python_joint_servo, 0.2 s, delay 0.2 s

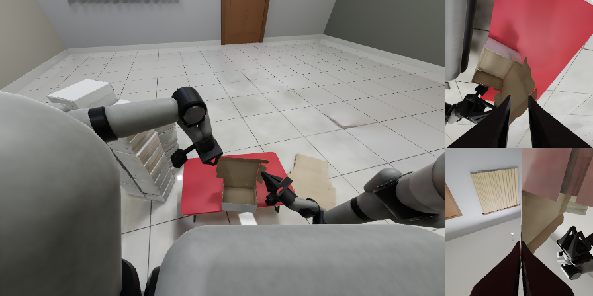R joints -37 32 -112 -55 -134 90 -24, 416 -108 135, 74 65 20, -67 74 5, 1. L joints -53 52 -59 -128 -128 -75 9, 408 89 231, 14 -18 -97, 90 43 5, 22. Torso joints 125. Base. Camera 63 60 641, 70 -1 -71, -1 -100 0
right.servo_j([-0.643, 0.565, -1.958, -0.952, -2.345, 1.565, -0.427])
right.gripper.move(0.001)
left.servo_j([-0.931, 0.906, -1.023, -2.228, -2.236, -1.306, 0.158])
left.gripper.move(0.022)
torso.move(0.125)
base.move(0.000, 0.000, 0.000)

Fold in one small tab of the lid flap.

right.gripper.move(0.000)
left.servo_j([-1.307, 0.764, -1.422, -2.016, -2.337, -1.065, 0.268])
left.gripper.move(0.021)
base.move(0.000, 0.000, -0.001)
